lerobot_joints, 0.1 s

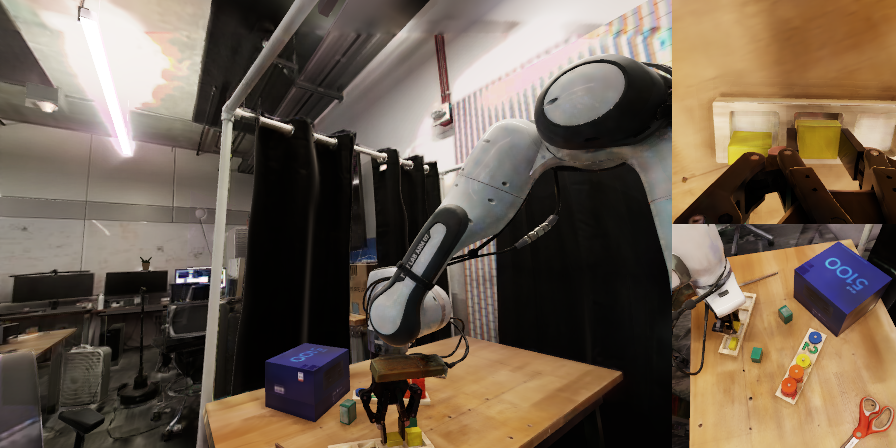R joints 8 3 10 -143 -1 147 33, 454 142 34, 0 -1 -100, 26 97 0, 31. Camera -74 489 392, 90 -41 14, -40 -91 -4
{"j1.pos": 7.6, "j2.pos": 3.2, "j3.pos": 9.7, "j4.pos": -142.7, "j5.pos": -1.5, "j6.pos": 146.9, "j7.pos": 33.5, "grip.pos": 39}

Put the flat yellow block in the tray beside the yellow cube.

{"j1.pos": 7.6, "j2.pos": 3.4, "j3.pos": 9.8, "j4.pos": -142.3, "j5.pos": -1.0, "j6.pos": 146.5, "j7.pos": 33.1, "grip.pos": 0}
